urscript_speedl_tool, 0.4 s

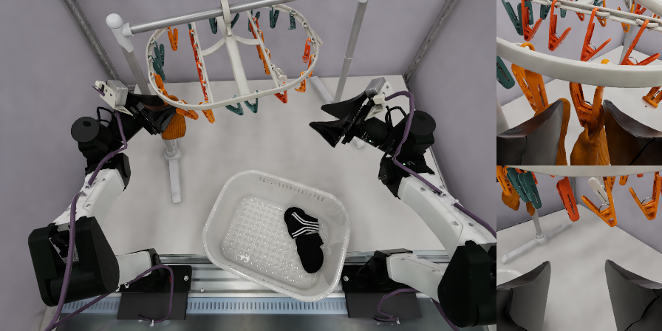R 155 546 443, -83 -12 55, 55 4 84, 54. L -228 534 491, 68 -18 71, 71 -5 -70, 41. Camera 856, -4 87 49, 100 4 0

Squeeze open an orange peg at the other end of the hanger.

speedl(in_tool([0.026, 0.141, 0.005, 0.09, 0.00, 0.02]), a=5) # right
rq_move(103) # right
speedl(in_tool([0.001, 0.000, 0.000, 0.02, -0.01, 0.00]), a=5) # left
rq_move(135) # left
